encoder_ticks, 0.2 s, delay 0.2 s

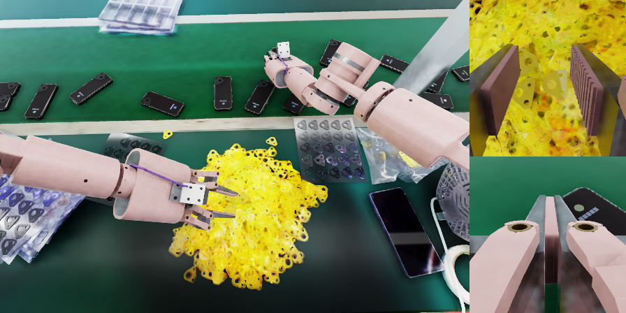R joints -40 76 45 -45 -2 26 59, 741 -239 22, 88 13 -46, 15 -99 0, 0. L joints -119 -113 146 -92 -20 76 22, 306 -115 75, 4 -65 -76, -97 17 -19, 32. Camera 195 -128 497, 44 0 -90, -3 -100 -1
1593,2909,2556,1530,2029,2340,2722,0,696,766,3713,1000,1817,2914,2294,32

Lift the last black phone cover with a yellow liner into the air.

1603,2927,2588,1583,1991,2335,2741,0,696,766,3713,1000,1817,2914,2294,33
